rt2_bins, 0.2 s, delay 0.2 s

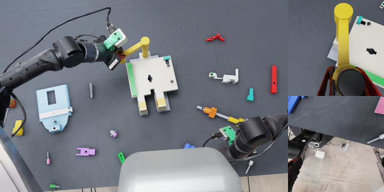R 151 -249 155, -28 2 -96, 21 -97 -8, 99. L 547 91 227, 29 -56 -77, -89 -46 1, 28. Camera 169 47 1035, 26 -3 -97, -10 -99 0

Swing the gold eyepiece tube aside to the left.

0 128 128 128 128 128 128 1 135 130 127 128 129 120 191
